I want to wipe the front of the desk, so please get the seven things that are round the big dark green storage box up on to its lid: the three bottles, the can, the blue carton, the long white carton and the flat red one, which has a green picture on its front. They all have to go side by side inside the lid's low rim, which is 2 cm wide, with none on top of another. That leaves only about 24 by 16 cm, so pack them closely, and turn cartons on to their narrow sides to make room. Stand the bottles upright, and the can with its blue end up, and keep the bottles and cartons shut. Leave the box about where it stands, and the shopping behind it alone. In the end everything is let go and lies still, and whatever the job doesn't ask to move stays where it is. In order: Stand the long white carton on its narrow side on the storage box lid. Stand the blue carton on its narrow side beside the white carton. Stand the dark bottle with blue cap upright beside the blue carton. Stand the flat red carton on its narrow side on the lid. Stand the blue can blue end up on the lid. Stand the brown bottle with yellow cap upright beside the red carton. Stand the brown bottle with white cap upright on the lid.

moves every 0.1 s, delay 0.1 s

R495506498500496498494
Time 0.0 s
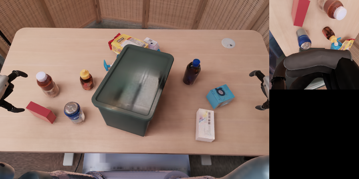C561 R601652333468588534481459589100e615577255 L406647330547583530502465594100e380568260

R491512496499492495494
R486518494499488493500
R484520494499485492500
R483520493499484491500
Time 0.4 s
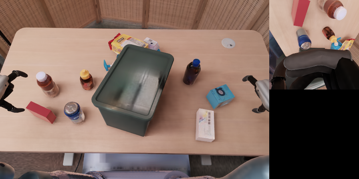C561 R598657332471591529467462586097e615580256 L406647330547583530502465594100e380568260

R484518494499485491500
R485518494499485491500
R486518494499484491500
R486518494499484491500
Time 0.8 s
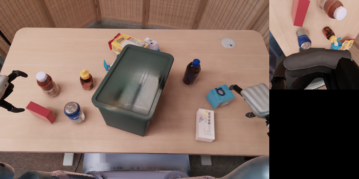C561 R592665329478595521444470577097e614584260 L406647330547583530502465594100e380568260

R485518494499484492500
R485519494499484492500
R486519493499484492500
R486520493499484492500
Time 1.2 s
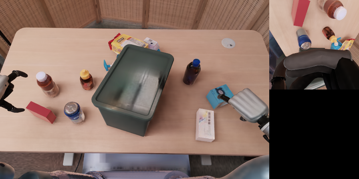C561 R587673326486598516425479563097e613587264 L406647330547583530502465594100e380568260

R485520493499484492500
R484521493499484491500
R484522493499484491500
R490514495499491495500
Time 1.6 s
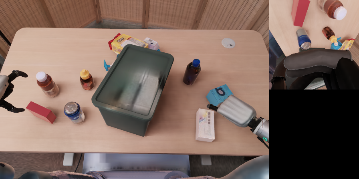C561 R581681324495599512411491544097e611591269 L406647330547583530502465594100e380568260

R492512496499492496500
R492514496500491495500
R490514495500491496500
R493509496499494497500
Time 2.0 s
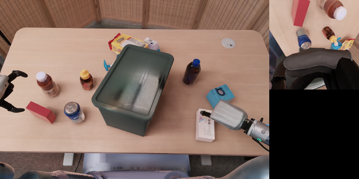C561 R578687322501599511406497533097e609594273 L406647330547583530502465594100e380568260

R494507498499494497500
R495507498500494497500
R495507498500495497500
R496506497500495497500
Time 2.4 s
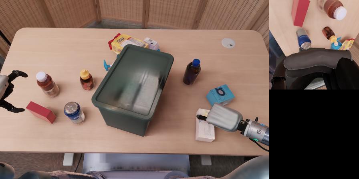C561 R576690321504599511403501525097e608595275 L406647330547583530502465594100e380568260

R496506498500495498500
R496506498500495498500
R495505498500496498500
R497503499
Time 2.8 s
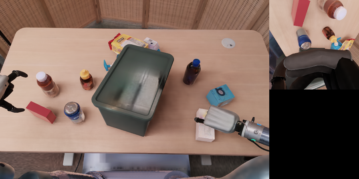C561 R574692320507599511402505519097e607596276 L406647330547583530502465594100e380568260

R498501499
hold
hold
hold
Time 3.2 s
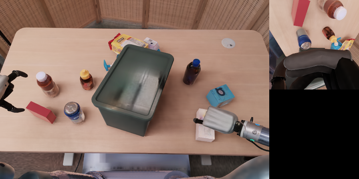C561 R574693320507599511402505518097e607597277 L406647330547583530502465594100e380568260

hold
R500510500
R499519499
R498514497
R499512498
R500513499
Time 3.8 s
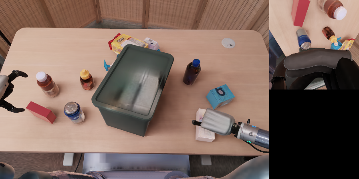C561 R574698320508599511402506517097e605602276 L406647330547583530502465594100e380568260

R499513498
R499507499
R499506499
R500507499
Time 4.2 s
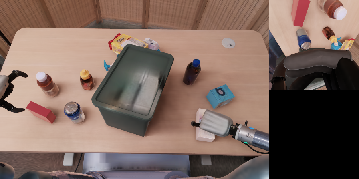C561 R574702320508599511402506518097e603607275 L406647330547583530502465594100e380568260

R500507498
R499507498
R499507498
R499507499
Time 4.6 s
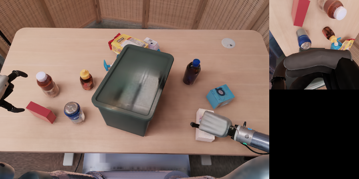C561 R574705320508599511402506518097e601610274 L406647330547583530502465594100e380568260

R500504499499500501460
R499501498499500501460
R500500499500500500460
R500500499500500500460
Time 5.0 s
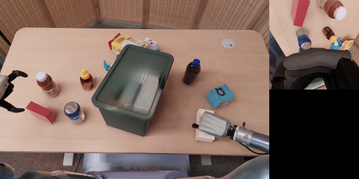C561 R573706320507599511402505517063e600612274 L406647330547583530502465594100e380568260

R501500500500501500460
R500500500500501500460
hold
hold
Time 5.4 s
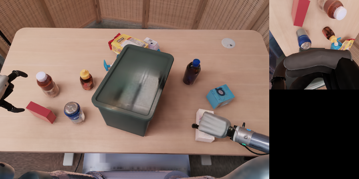C561 R573706320507599511402505518062e601612274 L406647330547583530502465594100e380568260

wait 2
R501492500
R501483500
R499478502497500501490
R498479502493500502490
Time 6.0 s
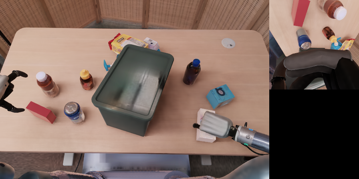C561 R573702319507599509402505518062e603606275 L406647330547583530502465594100e380568260

R494474501488500504490
R491468499484500505490
R489462500484500504490
R488460499484500504490
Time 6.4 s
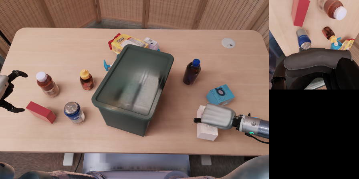C561 R570691318500599489402502519062e604592282 L406647330547583530502465594100e380568260

R487458499484500504490
R486457497484500504490
R485455497484500504490
R484454498484500505490
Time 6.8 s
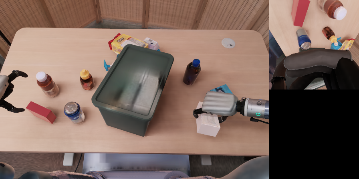C561 R565673317492593464402500521062e601574289 L406647330547583530502465594100e380568260

R483454498484499505490
R481454497484499504490
R479454498484500504490
R478455498484500505490
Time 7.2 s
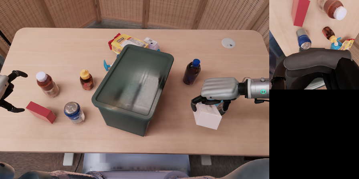C561 R558654316485580442403499523062e594561293 L406647330547583530502465594100e380568260

R476457498484500505490
R475458499484500504490
R472460501484500504490
R469463501484500504490
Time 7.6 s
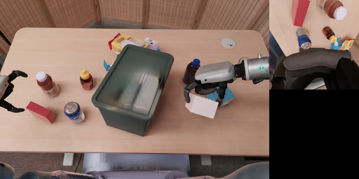C561 R547636316478561424404498527062e587553295 L406647330547583530502465594100e380568260

R463468502485500504490
R459472504484500504490
R461481505486501504490
R463488505490501503490
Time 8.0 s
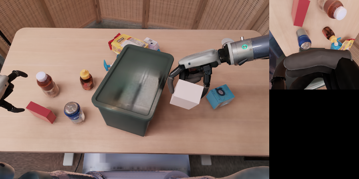C561 R532624317473539412404499529062e579550299 L406647330547583530502465594100e380568260

R464491504490501503490
R463496505490500503490
R464501506491500502490
R466503505493500502490
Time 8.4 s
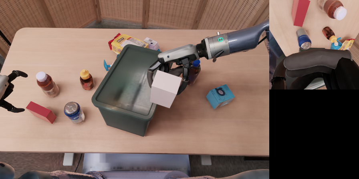C561 R518622320470524408405500531062e573553303 L406647330547583530502465594100e380568260

R477501503496500502490
R482503503497500501490
R482504504497500501490
R481504503497500501490
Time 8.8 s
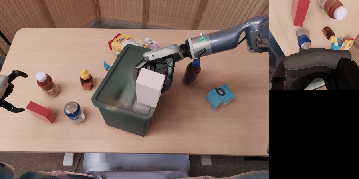C561 R508623322469517406405501532062e568557307 L406647330547583530502465594100e380568260

R485503502
R488502502498500501490
R490501501
R491501501
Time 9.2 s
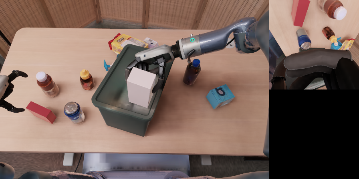C561 R503625323468514406405501532062e565559309 L406647330547583530502465594100e380568260

R491500501499500501490
R491500501
R494500500
R495499500
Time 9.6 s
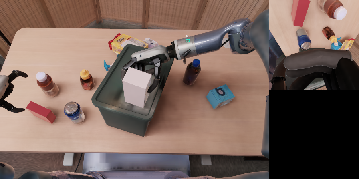C561 R500626323468512406405501532062e564561309 L406647330547583530502465594100e380568260

R495499500
R496498500
R497498500
R498498500
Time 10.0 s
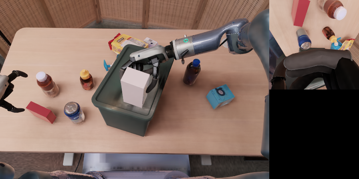C561 R499626324468512406405501532062e563561309 L406647330547583530502465594100e380568260

R498498499
R498498499
R498498499
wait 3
R500503500
R500506499
R501508499
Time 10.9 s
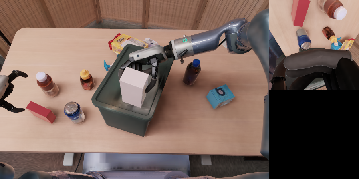C561 R499626323468512406405501532062e563561310 L406647330547583530502465594100e380568260

R501508500
R500507500
R500507500
R501507501
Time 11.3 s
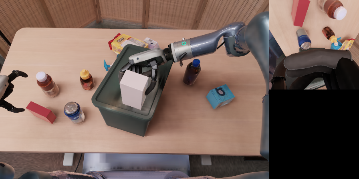C561 R499628323468512406405501532062e563563310 L406647330547583530502465594100e380568260

R501506501
R501505501
R501506500
R501506500
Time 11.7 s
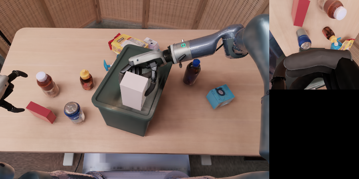C561 R499630323468512406405501532062e563564310 L406647330547583530502465594100e380568260

R501506501
R500504501
R500502500
hold
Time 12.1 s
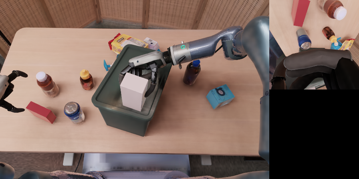C561 R499632323468512406405501532062e563565311 L406647330547583530502465594100e380568260

hold
hold
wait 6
R501501501500500500523
R501501501500500500523
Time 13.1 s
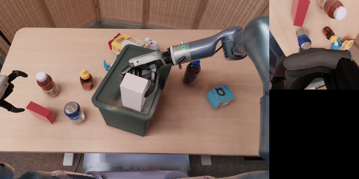C561 R499632323468512406405500532062e563565311 L406647330547583530502465594100e380568260

R501501500500500500518
R500500499500500500505
hold
hold
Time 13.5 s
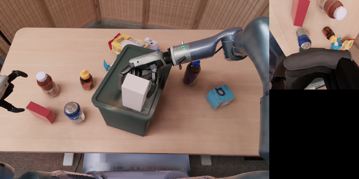C561 R499632323468512406405500532073e563565311 L406647330547583530502465594100e380568260

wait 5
R500490500
R500480500
R500473500
R500471499
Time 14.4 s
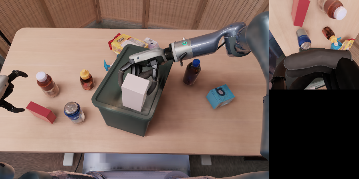C561 R499627323468512406405500533073e563561309 L406647330547583530502465594100e380568260

R500470499
R500470499
R500478499501499500521
R501485499501499499521
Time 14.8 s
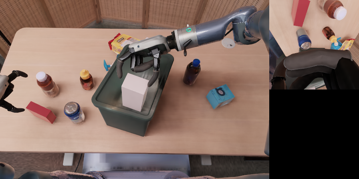C561 R499615324468513406405500533078e563553306 L406647330547583530502465594100e380568260

R502492499501500499512
R503496500503501499505
R516495504508502497500
R528491509513504495500
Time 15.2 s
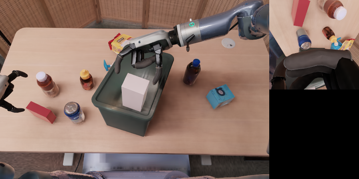C561 R501611324468517407406500533091e564549304 L406647330547583530502465594100e380568260

R520494507509503497500
R520499507507503497500
R529502508510504496500
R532501510511505496500
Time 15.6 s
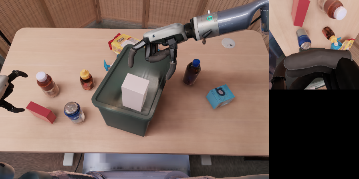C561 R510609327465533412407499537091e569542298 L406647330547583530502465594100e380568260

R531504509510505496500
R532508510510505496500
R531509509509505496500
R530512508510505496500
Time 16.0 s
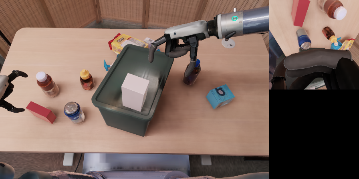C561 R523611331462549421410498543091e575539293 L406647330547583530502465594100e380568260

R531515509510506496500
R530515509509507496500
R528516509509507496500
R528518509509507496500
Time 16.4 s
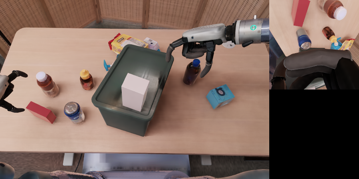C561 R535617334461563433413497549091e580538289 L406647330547583530502465594100e380568260

R528520509509507496500
R526521508509507496500
R525522508508507496500
R525523508508507496500
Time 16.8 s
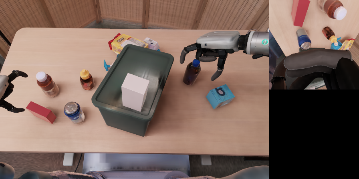C561 R547625338460575447417495555091e585540287 L406647330547583530502465594100e380568260

R514514504504505498500
R513515503504505498500
R519521507508506496500
R524528507507508495500
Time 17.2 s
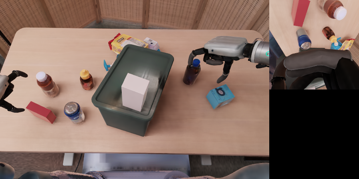C561 R555633340462582458421494560091e588543286 L406647330547583530502465594100e380568260

R513516504503505498500
R512516503503505498500
R517523507507506495500
R521529506506509495500
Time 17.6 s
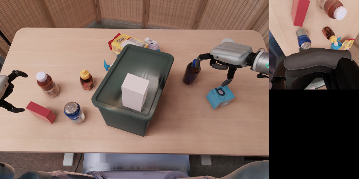C561 R562641343465588468425493566091e592547286 L406647330547583530502465594100e380568260

R512517503503506498500
R511518503503505497500
R516524507507506494500
R519530505506509495500
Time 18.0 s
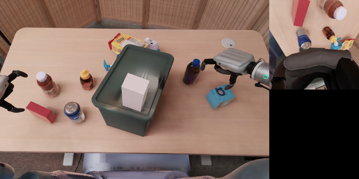C561 R569650345470593479430493571091e596553287 L406647330547583530502465594100e380568260

R519529506505509495500
R518529506506508494500
R517527506506508493500
R517527506506509493500
